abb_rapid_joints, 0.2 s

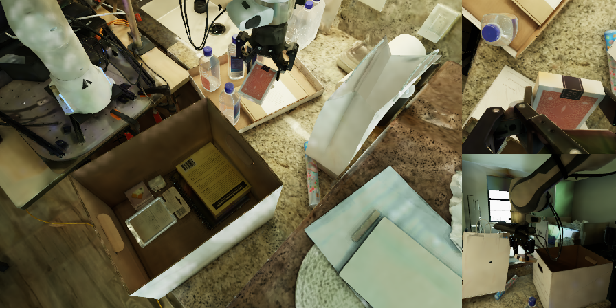R joints 72 3 -40 -123 0 127 100, 463 294 318, 3 -2 -100, 92 40 2, 72. Camera 756 -140 883, -31 33 -89, 74 68 -1
MoveAbsJ [72.4,3.5,-39.7,-123.3,0.4,126.9,99.6], vmax, fine, tool0;
g_MoveTo 71.5;

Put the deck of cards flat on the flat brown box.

MoveAbsJ [73.9,11.4,-38.1,-116.8,-0.9,123.5,107.4], vmax, fine, tool0;
g_MoveTo 50.0;
